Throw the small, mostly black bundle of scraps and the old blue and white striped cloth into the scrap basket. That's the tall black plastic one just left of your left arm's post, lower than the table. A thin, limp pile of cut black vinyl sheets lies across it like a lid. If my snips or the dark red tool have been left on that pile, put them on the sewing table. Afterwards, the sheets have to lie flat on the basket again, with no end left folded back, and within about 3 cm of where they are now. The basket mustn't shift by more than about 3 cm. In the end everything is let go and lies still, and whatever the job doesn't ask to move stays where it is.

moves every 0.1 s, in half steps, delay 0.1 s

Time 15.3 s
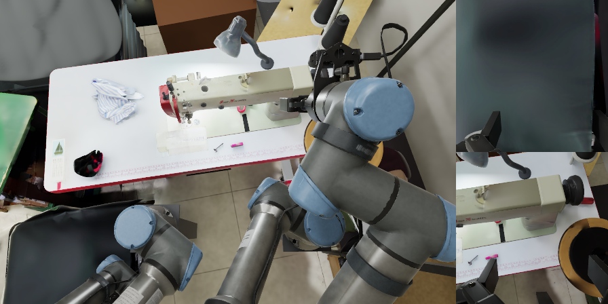C573 R542645325501588548600499501088 L385795203456584531590542514088

L492508503
L496504502
L498488500
L496476500
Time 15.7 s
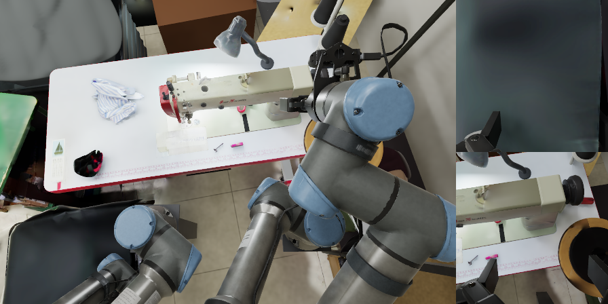C573 R542645325501588548600499501088 L383797204456584531590542514088

L492458499
L486450496
L480446496
L476448495
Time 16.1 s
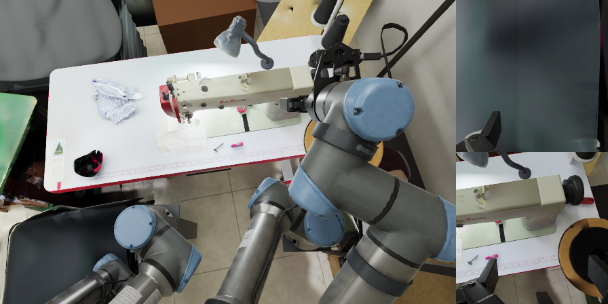C573 R542645325501588548600499501088 L382790204456584532590542514088

L476458495
L478464495
L486480496
L494488497
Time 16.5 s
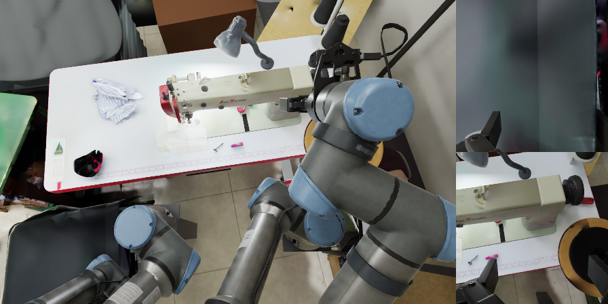C573 R542645325501588548600499501088 L378783203456584532590542514088

hold
hold
hold
hold
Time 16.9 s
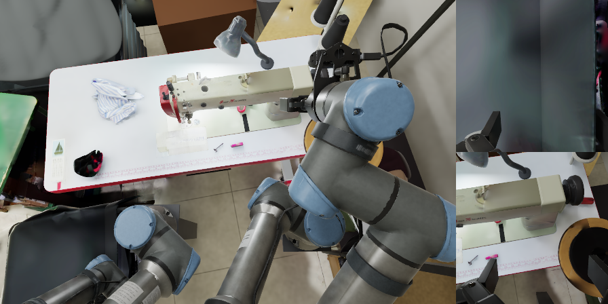C573 R542645325501588548600499501088 L378782203456584531590542514088

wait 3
L500500500500502500460
L500500500500502500460
L500500500500500500460
L498500498500500500460
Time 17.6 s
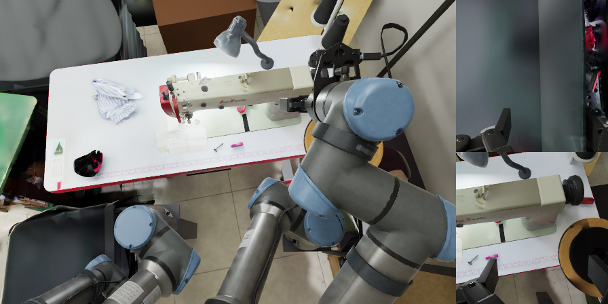C573 R542645325501588548600499501088 L378782203456584532590542513062

L498500500500500500460
L500502502500500500460
L500500500500500500468
L502502502500500500485
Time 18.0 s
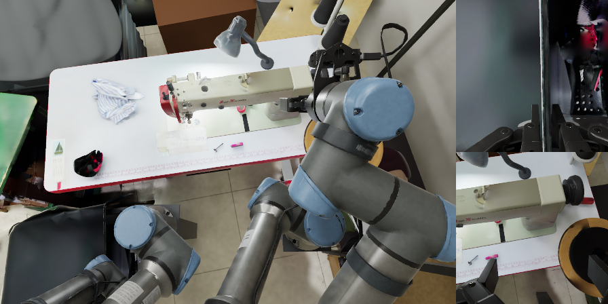C573 R542645325501588548600499501088 L378782203456584531590542513012

L502502502502500500490
L500500500500500500491
L500500500500500500492
hold
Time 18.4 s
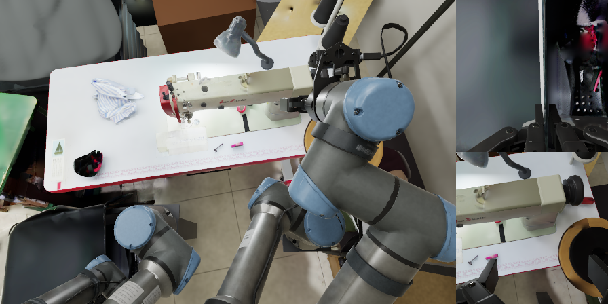C573 R542645325501588548600499501088 L378782203456584532590542513009

hold
hold
hold
L500486500
L500474500
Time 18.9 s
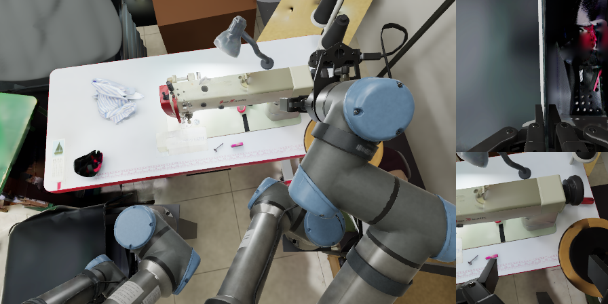C573 R542645325501588548600499501088 L378782203456584531590542513008

L490448497
L482434496
L459412493499500506492
L443404491499500510492
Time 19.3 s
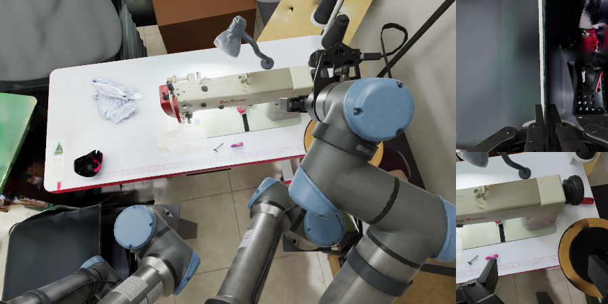C573 R542645325501588548600499501088 L376773203456584531590542513008

L423400491498500514492
L413404490498500514492
L405410489498500514492
L401412487499500512492
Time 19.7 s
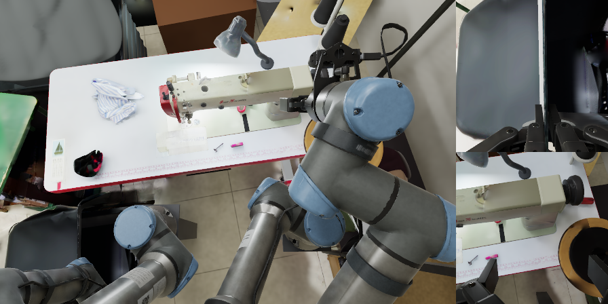C573 R542645325501588548600499501088 L363756201450581531586549513009

L399416488499500512492
L397418488499500512491
L389432487496500514491
L383442486496500514491
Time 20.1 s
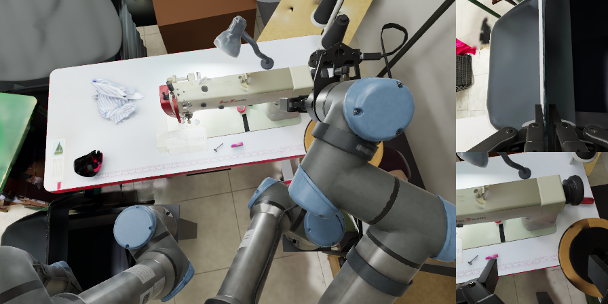C573 R542645325501588548600499501088 L344741199444577530583555512009

L375466486499500512491
L375484486499500510491
L389502487499500510491
L407508489499500510491
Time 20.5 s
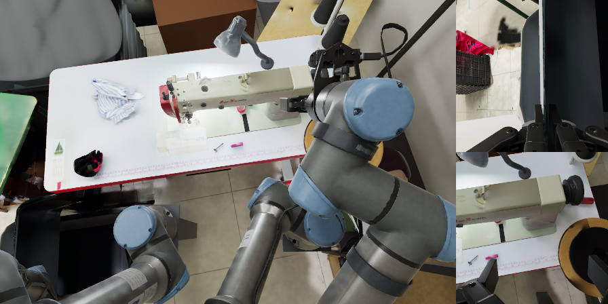C573 R542645325501588548600499501088 L322735196438573529578561512009

L460524495499500506491
L500536500
L551540508
L569536510
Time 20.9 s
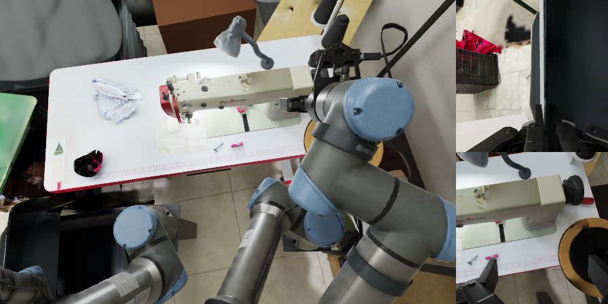C573 R542645325501588548600499501088 L316740195436571528576564511009

L595526513
L605520514
L615530513
L613538513
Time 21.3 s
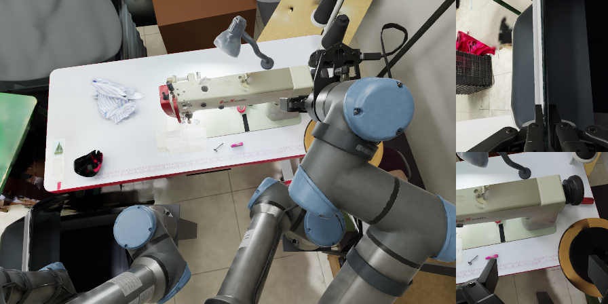C573 R542645325501588548600499501088 L333745198436571528576564511009

L604564510
L593580511
L566600508
L546606505
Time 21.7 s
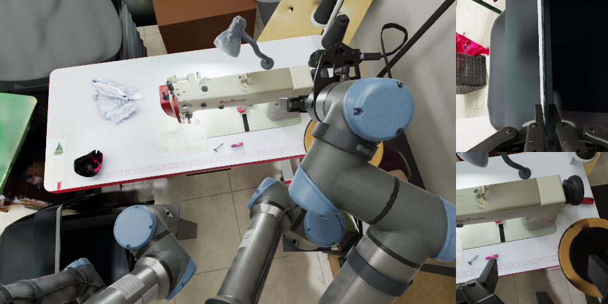C573 R542645325501588548600499501088 L351756200436571528576564511009

L522600503
L512586501
L498572500
L492568499
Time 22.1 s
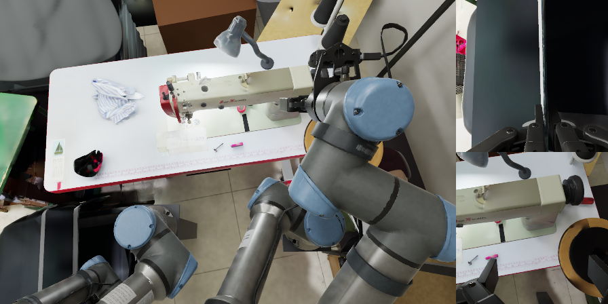C573 R542645325501588548600499501088 L355773200436571528576564511008

L488554499
L490544499
L494524501
L498512502
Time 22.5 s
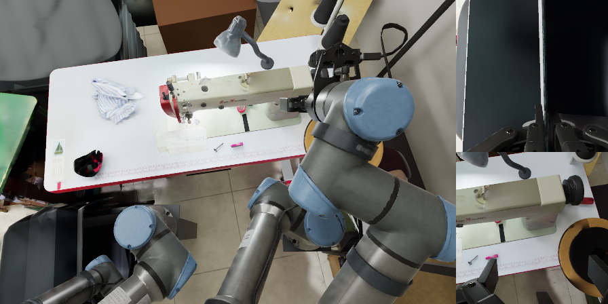C573 R542645325501588548600499501088 L354782200436571528576564511008

L500502502
hold
hold
hold
L500500500502500500540
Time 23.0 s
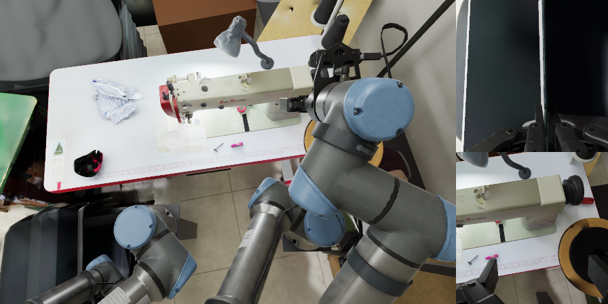C573 R542645325501588548600499501088 L353783200436571528576564511008

L500500500502500500540
L500500500500500500540
L500500498498500500540
L500500498498500500536
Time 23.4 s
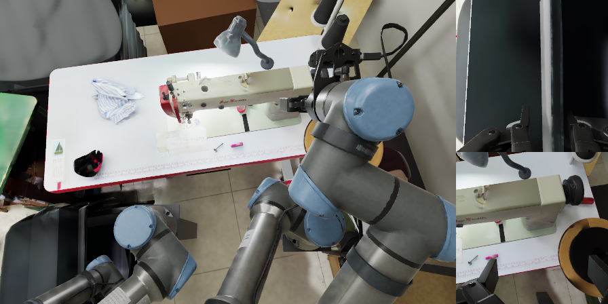C573 R542645325501588548600499501088 L353783200436571528576564511040

L502500500500500500523
L502498500500500500511
hold
L510506499500500496500
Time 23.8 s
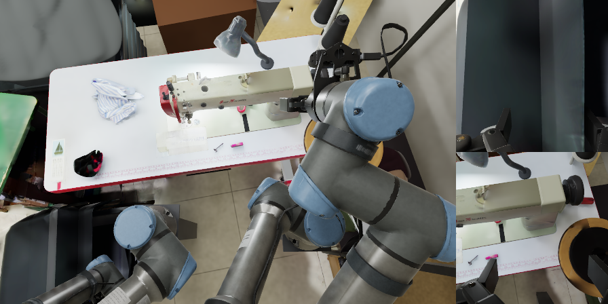C573 R542645325501588548600499501088 L354783200436571528576564511070

L520512500501500492500
L545510497502500484500
L563504495503500478500
L563462491502500484500
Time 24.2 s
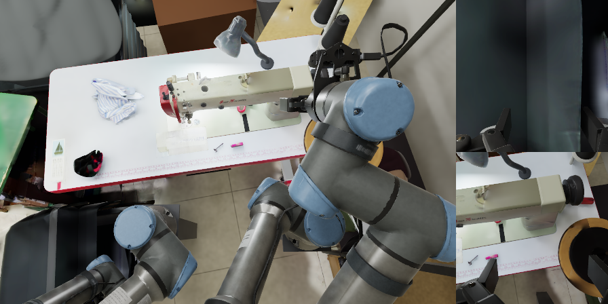C573 R542645325501588548600499501088 L359785200441575529580558512070

L552428490501500494500
L514398500499494494500
L484396512495488487500
L445386536495478475500
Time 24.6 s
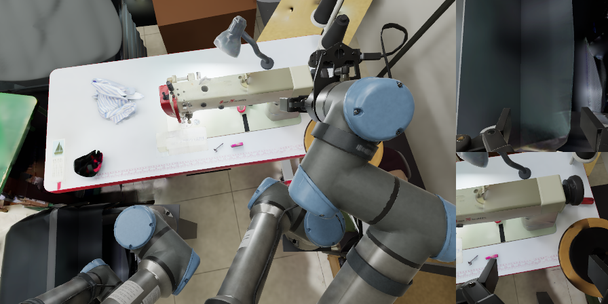C573 R542645325501588548600499501088 L366773200446579529584552514070

L428378548493472471500
L423378578494470469500
L432386597493472471500
L448400623494470467500
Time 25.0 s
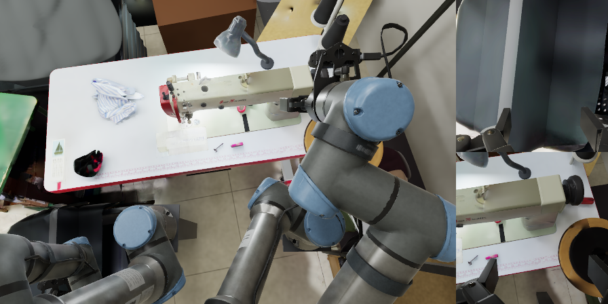C573 R542645325501588548600499501088 L354752210458589518589537527070

L455406632494466465500
L463416643492466465500
L469420647494468467500
L480430653494470467500
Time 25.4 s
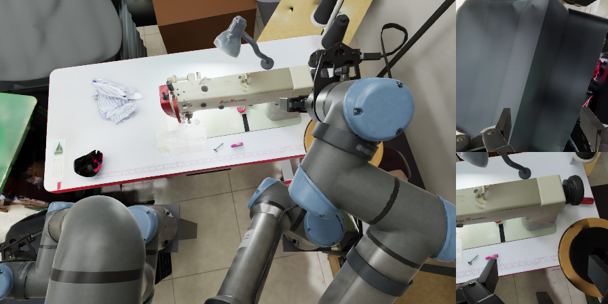C573 R542645325501588548600499501088 L347736235477597507588518544070

L486434655494470469500
L497444661495472471500
L505450664497474475500
L517462665500476486500
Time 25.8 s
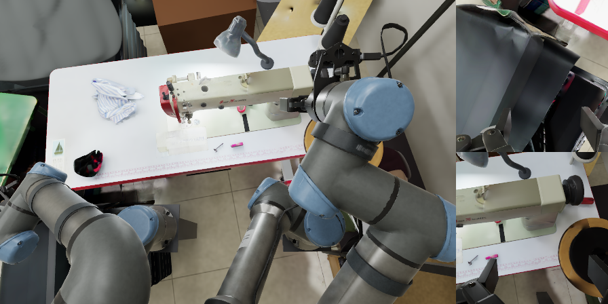C573 R542645325501588548600499501088 L345724263496600501580503559070

L523468666498480496500
L533478665500482502500
L539482664502482502500
L548490663502482502500
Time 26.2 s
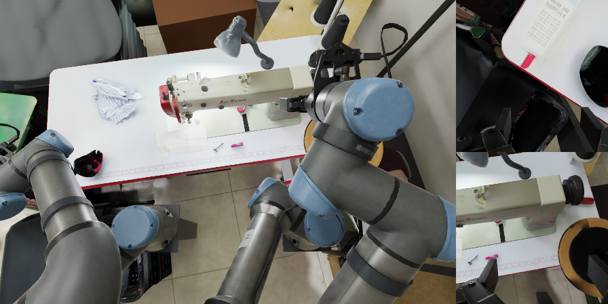C573 R542645325501588548600499501088 L350719293499600501572500569070

L547492665502482502500
L549492665500482502500
L548494663502482502500
L550492663502482502500
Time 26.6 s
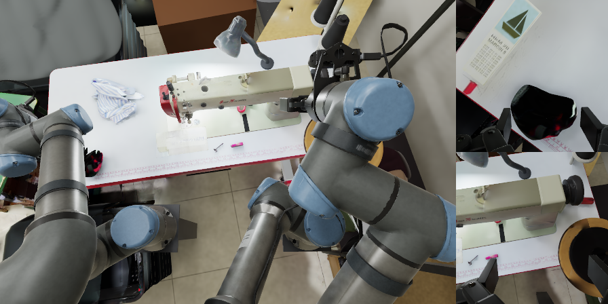C573 R542645325501588548600499501088 L359718323498600501564500577070

L550494663502484502500
L549492665500482502500
L549494665500482502500
L548494663502482502500
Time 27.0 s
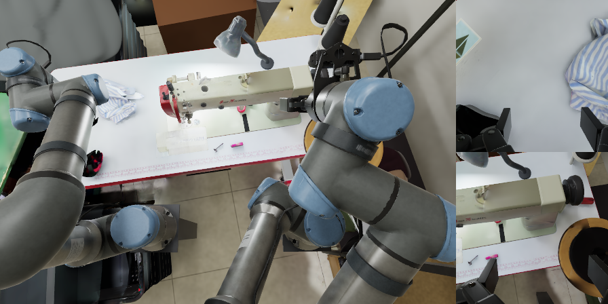C573 R542645325501588548600499501088 L368716353497600502555500584070

L550494661502484500500
L542494640502486500500
L538496621500486500500
L525498579500490502500
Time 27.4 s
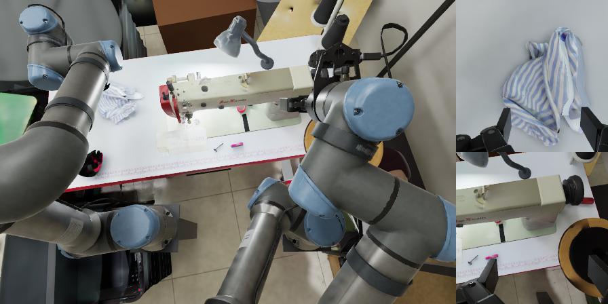C573 R542645325501588548600499501088 L376715381496600502546500589070

L516500556500494502500
L505500523
L503502510
hold
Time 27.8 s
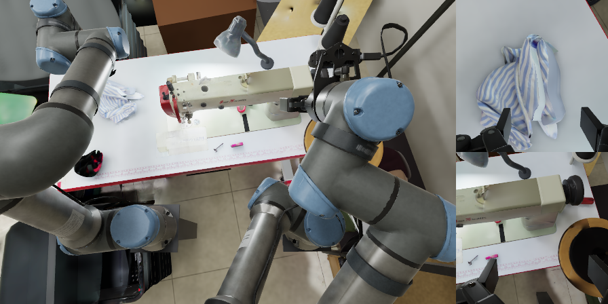C573 R542645325501588548600499501088 L379715390495600502543500590070

hold
L494510503500500500517
L485518506500500500517
L467544510500500500517
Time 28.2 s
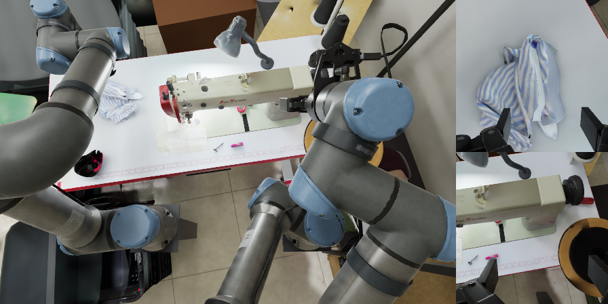C573 R542645325501588548600499501088 L379715390495600502543500590077

L452560515
L443580520
L444586518
L460584515
